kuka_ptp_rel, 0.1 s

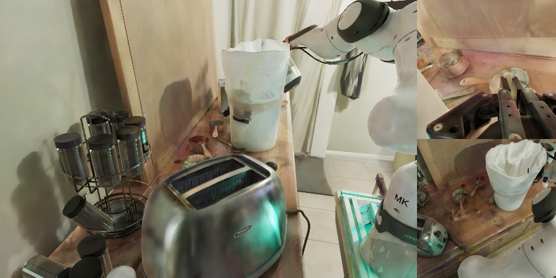R joints -83 53 30 -83 44 101 77, 515 -438 63, 65 69 -31, 59 -72 -36, 8. Camera 272 532 426, 28 -86 -43, -95 -30 -2

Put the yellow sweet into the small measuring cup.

PTP_REL {A1 0.03, A2 0.13, A3 0.00, A4 0.19, A5 -0.07, A6 -0.13, A7 0.04}
GRIP(0.0)
